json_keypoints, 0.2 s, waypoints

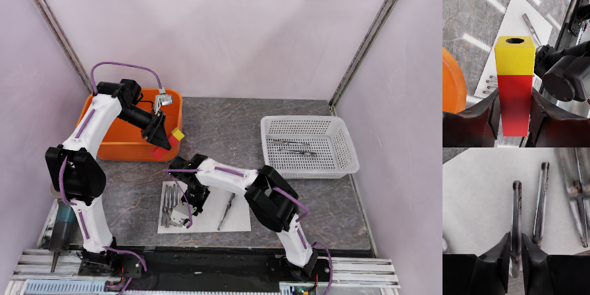R 210 38 36, -22 13 -97, 37 93 4, 13. L 346 138 216, -8 -80 -60, -73 -37 58, 32. Camera -119 -44 913, 55 0 -84, 2 -100 1
{"right": {"points": [236.9, 22.2, 152.1, 204.2, 22.7, 35.5, 216.2, 53.1, 36.8]}, "left": {"points": [355.4, 234.0, 287.8, 327.2, 128.8, 231.0, 365.0, 147.9, 200.8]}}

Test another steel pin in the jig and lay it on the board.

{"right": {"points": [241.7, 26.3, 133.9, 208.6, 28.6, 18.2, 215.9, 47.2, 18.2]}, "left": {"points": [354.2, 234.1, 288.3, 337.9, 134.8, 222.3, 352.4, 142.1, 210.6]}}
